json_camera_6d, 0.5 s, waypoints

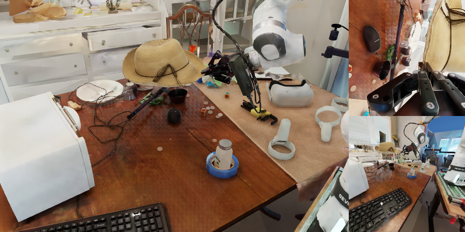R 114 -161 1064, -80 14 59, -45 -78 -43, 5. Camera 694, 0 -83 -55
{"arm": {"position": [0.114, -0.161, 1.064], "rotation": [-0.398, 0.606, -0.688, -0.455, -0.782, -0.426], "gripper": 0.005}}

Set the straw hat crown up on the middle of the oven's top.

{"arm": {"position": [-0.077, -0.138, 0.973], "rotation": [-0.035, 0.659, -0.752, -0.448, -0.683, -0.577], "gripper": 0.000}}
